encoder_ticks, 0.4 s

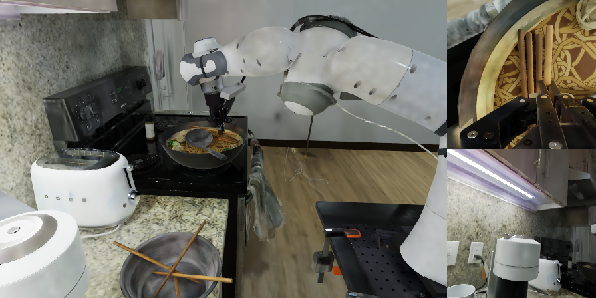R joints -13 70 -62 -58 47 98 -35, 520 -533 105, -17 -1 -98, 45 89 -9, 7. Camera 462 489 491, 4 -91 -41, -100 -5 0
1898,2843,1342,1393,2588,3161,1654,7

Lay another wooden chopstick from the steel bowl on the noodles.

1882,2870,1350,1423,2585,3161,1656,0
